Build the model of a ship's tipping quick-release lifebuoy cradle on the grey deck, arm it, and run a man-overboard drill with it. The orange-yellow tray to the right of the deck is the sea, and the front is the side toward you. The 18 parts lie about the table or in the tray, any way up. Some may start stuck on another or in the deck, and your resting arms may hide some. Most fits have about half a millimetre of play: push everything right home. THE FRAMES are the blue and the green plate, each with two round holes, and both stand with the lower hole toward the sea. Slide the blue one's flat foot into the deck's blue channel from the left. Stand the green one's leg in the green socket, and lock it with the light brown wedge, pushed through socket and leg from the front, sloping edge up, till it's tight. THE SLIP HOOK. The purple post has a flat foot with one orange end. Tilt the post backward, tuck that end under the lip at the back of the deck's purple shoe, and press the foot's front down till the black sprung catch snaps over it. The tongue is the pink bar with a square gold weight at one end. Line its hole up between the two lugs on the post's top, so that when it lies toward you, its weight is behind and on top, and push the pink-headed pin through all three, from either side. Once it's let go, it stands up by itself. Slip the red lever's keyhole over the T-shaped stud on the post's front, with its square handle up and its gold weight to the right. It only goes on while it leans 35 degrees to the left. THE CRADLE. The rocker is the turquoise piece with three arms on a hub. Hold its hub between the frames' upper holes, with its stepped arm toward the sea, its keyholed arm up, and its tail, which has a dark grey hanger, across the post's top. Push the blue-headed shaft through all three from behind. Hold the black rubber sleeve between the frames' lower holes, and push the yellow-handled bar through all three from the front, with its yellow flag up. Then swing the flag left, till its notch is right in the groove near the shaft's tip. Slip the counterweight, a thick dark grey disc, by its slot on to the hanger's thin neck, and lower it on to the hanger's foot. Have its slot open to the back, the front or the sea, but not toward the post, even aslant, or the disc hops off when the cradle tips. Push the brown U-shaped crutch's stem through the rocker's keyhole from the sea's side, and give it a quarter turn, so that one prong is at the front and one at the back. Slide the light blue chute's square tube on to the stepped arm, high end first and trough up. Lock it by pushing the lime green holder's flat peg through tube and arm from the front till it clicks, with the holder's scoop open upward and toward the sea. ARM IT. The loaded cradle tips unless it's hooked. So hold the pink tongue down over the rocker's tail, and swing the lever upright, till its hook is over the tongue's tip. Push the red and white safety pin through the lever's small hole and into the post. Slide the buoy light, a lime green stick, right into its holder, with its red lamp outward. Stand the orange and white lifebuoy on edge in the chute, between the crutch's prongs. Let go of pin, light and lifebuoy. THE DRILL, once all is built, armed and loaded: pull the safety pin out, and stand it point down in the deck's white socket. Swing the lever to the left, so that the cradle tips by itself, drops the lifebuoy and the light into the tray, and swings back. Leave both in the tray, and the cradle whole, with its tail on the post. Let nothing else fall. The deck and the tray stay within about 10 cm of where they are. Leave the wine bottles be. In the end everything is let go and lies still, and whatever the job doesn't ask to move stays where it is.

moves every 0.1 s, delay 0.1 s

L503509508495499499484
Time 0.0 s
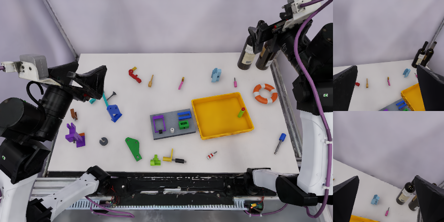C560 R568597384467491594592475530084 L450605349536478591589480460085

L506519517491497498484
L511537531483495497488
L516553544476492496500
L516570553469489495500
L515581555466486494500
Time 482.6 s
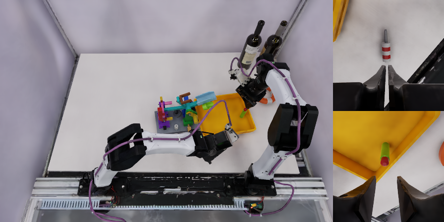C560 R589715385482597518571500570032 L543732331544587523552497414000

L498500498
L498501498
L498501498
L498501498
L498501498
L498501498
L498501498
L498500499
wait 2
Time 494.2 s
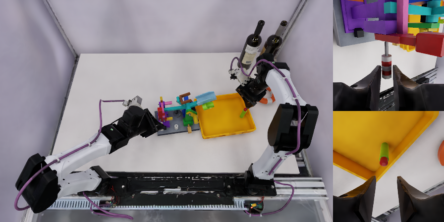C560 R589715386482597519571499570032 L491712353555559559570429506013

L500498505
L500498503
hold
hold
hold
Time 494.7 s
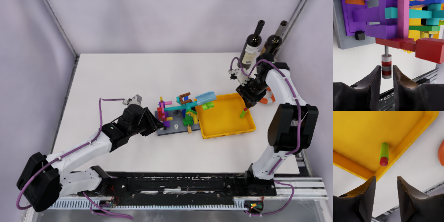C560 R589715386482597519571499570032 L491712354555559559570429506013

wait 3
L500500502
L499500504
L499500509
L498500513500501499490
L499500513
L500500510
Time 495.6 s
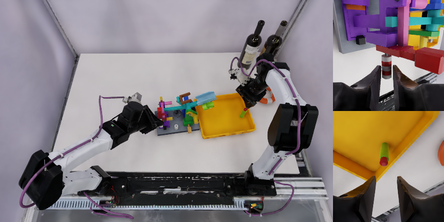C560 R589715386482597519571499570032 L490712358555559559570429507013

L501500504
L500500502
L500500502
L499500503
L499500503
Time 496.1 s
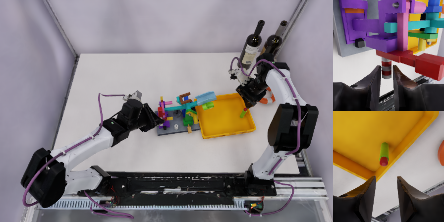C560 R589715386482597519571499570032 L491712358557559558569428505013

L499500503
L500500503
L500500502
L500500502
L500500502
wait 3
L500500501500500500514
L500500500500500500514
L500500500500500500513
L499499498
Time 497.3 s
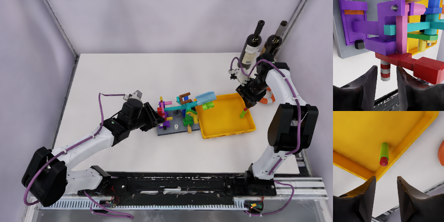C560 R589715386482597519571499570032 L491712359557559558569428505026

L499499496
L499500495
L499500495
L499500495
L499500496
L499500496
L499501497
